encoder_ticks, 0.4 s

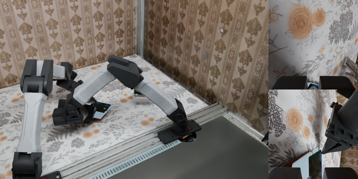R joints 65 136 95 -55 64 17, 290 -28 26, 79 -42 -44, 31 -36 88, 8. L joints -30 137 103 -29 40 -39, 371 -56 22, -2 -73 -68, 0 -68 73, 0. Camera -630 252 762, 74 -39 -55, -47 -88 0
2789,3596,3128,1422,2771,2242,8,1711,3610,3218,1719,2506,1602,0

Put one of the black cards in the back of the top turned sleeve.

2803,3619,3161,1378,2769,2272,7,1713,3607,3210,1717,2495,1607,0
